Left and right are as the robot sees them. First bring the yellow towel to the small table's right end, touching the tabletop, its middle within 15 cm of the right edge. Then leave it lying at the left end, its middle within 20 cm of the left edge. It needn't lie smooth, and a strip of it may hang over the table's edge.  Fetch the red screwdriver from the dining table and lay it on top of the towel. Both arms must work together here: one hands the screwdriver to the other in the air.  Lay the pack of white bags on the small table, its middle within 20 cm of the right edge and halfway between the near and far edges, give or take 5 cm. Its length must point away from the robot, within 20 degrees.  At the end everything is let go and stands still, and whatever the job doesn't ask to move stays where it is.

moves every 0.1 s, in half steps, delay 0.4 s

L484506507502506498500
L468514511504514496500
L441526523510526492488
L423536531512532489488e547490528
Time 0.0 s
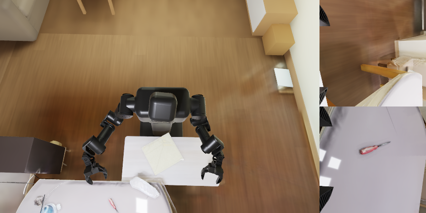C570 R395858236529560425406501465094e414845351 L587858236478559422403497526095e574852351

L402546540513540487479e555486528
L390552549517546485484
L382552549517550485480
L384552549517550485486
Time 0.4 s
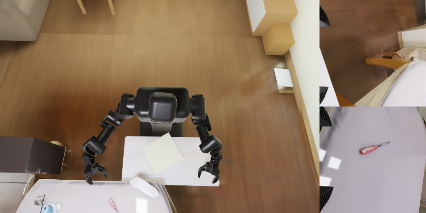C570 R395858236529560425406501465094e414845351 L578861239470563428407500538091e578852354

L388554547517550485480
L392554543517550483485
L404554538513538485485
L413552532511528487491
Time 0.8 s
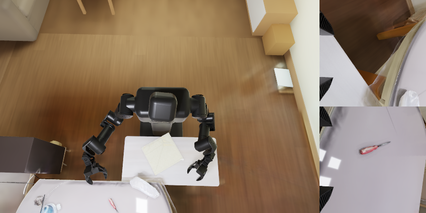C570 R395858236529560425406501465094e414845351 L557871248457573447424502565068e588849355

L423558529510514490495
L433562525506504492500e450520498
L447552522504502494500e450520510
L461544522504502496500
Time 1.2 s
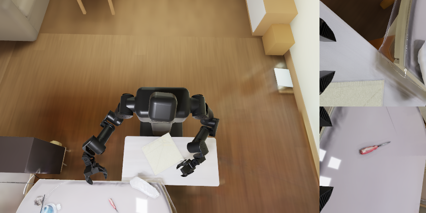C570 R395858236529560425406501465094e414845351 L536882257452583470447501585050e592846348

L480522511
L492510506
hold
hold
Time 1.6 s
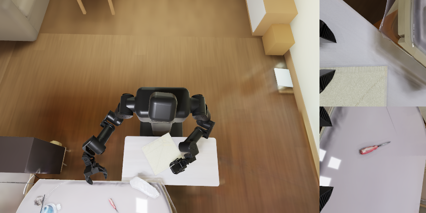C570 R395858236529560425406501465094e414845351 L524893261456586474451501587047e586849346

L500504502
L498508506
L496510508
L496510508
L496508506
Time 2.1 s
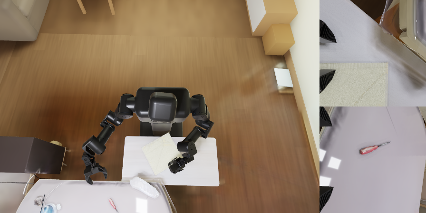C570 R395858236529560425406501465094e414845351 L522895262456586475451500587047e584850347

L496508508502502500500
L494508508
L494508510
L494508510
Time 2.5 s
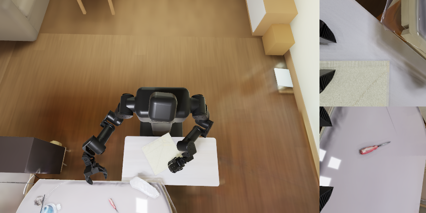C570 R395858236529560425406501465094e414845351 L522896264456586475451500587047e583850348

L496510506
L496514506
L500500500500500500500
L500500500
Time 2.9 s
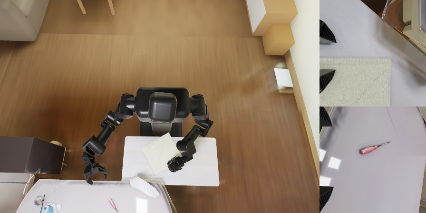C570 R395858236529560425406501465094e414845351 L521897265456587476452500587047e583850349

hold
hold
L500500500500500500460
L500500500500500500460
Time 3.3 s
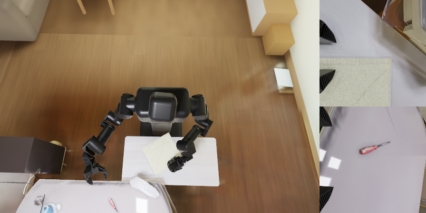C570 R395858236529560425406501465094e414845351 L521898265456587475451501587047e583850350

L502500498500500498461
L510504494498498496478
L514506493498498496491
L512506495500498498492
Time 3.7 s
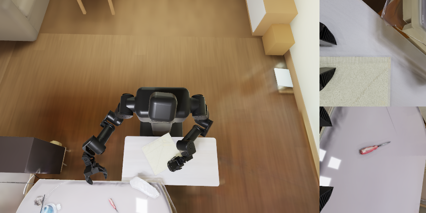C570 R395858236529560425406501465094e414845351 L519897266455586476453499588022e583850350

L512506495500496498492
L512506495
L512506495
L512504495
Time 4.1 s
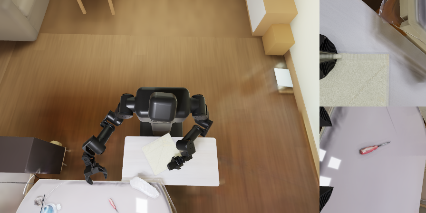C570 R395858236529560425406501465094e414845351 L519897265455586476453500588009e582850350

L512504495
L492496494500494498492
L472488491500492496492
L429490489498484498492
L398494492500478500492
L376498495502474502492
L374496491500472500492
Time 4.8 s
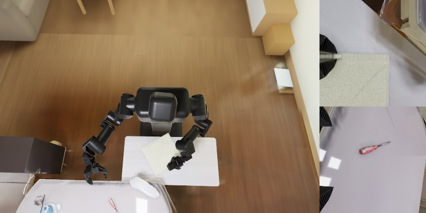C570 R395858236529560425406501465094e414845351 L518897265457587475450500587009e579851349

L398502494498480506492
L434500497496492508492
L480496497496496504492
L494496500
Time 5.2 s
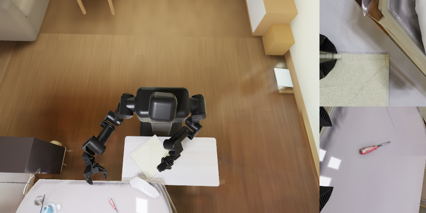C570 R395858236529560425406501465094e414845351 L495896262464587466433502575009e561852344

hold
hold
hold
L486500497498500502492
